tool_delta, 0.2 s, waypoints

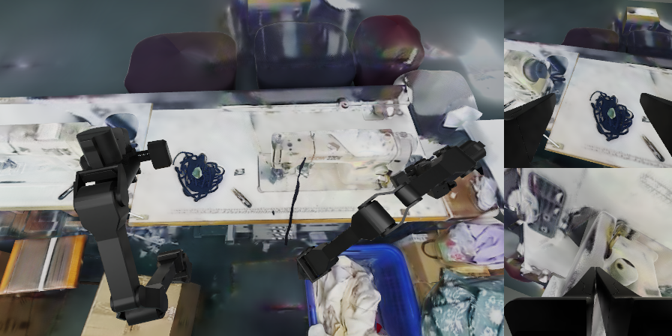R 508 805 409, 3 90 44, -88 24 -42, 0. L -302 568 355, -17 59 79, 98 0 21, 86. Camera 973, -2 88 47, 100 2 0

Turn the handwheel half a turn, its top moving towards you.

R496482493507500481499 L500500500500500500500
